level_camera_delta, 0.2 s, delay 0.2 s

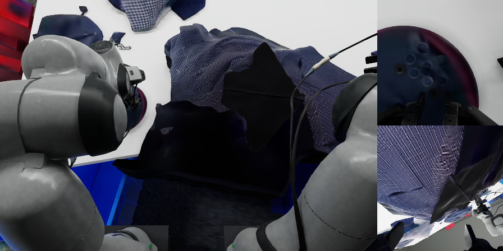R 512 533 434, -74 63 24, -55 -36 -76, 90. L -258 849 477, 1 100 -1, 91 -1 -41, 34. Camera 877, -1 91 42, 100 1 0

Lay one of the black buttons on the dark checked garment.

R500500500 L499512502501500500499
